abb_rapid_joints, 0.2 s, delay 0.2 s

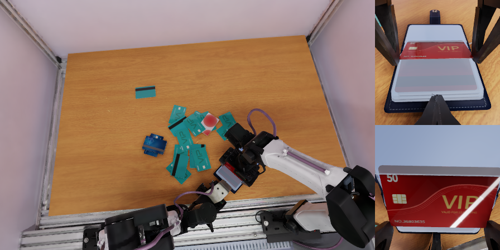R joints 34 91 50 -50 -15 81, 177 -132 32, -17 20 -96, -74 -68 -1, 84. L joints -80 115 30 58 -27 -14, 141 -88 16, 57 -70 -42, -77 -63 1, 0. Camera 68 32 864, 34 -1 -94, -9 -100 -2
T_ROB_R: MoveAbsJ [34.2,90.6,49.5,-49.8,-14.8,81.4], vmax, fine, tool0;
T_ROB_R: g_MoveTo 84.5;
T_ROB_L: MoveAbsJ [-80.5,115.4,29.6,57.9,-26.8,-13.9], vmax, fine, tool0;
T_ROB_L: g_MoveTo 0.0;

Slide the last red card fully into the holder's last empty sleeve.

T_ROB_R: MoveAbsJ [33.0,91.2,49.7,-50.1,-14.8,79.7], vmax, fine, tool0;
T_ROB_R: g_MoveTo 81.2;
T_ROB_L: MoveAbsJ [-79.9,116.5,30.1,56.5,-25.6,-14.0], vmax, fine, tool0;
